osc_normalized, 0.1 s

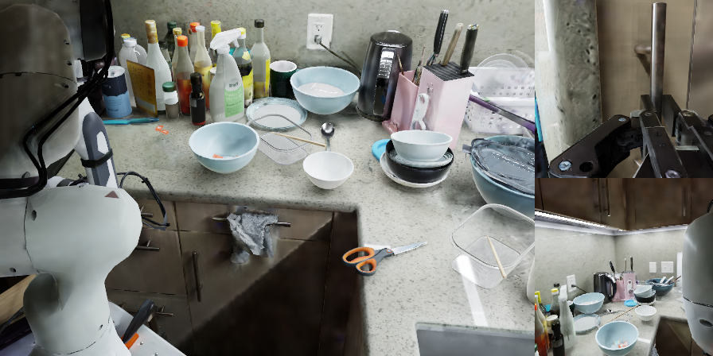R 355 369 -81, 81 35 -47, -41 -22 -88, 12. Camera -208 -515 766, 65 47 -60, 58 -81 0

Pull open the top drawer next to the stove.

[-0.077, -0.043, 0.003, -0.032, 0.052, 0.002, 1.00]
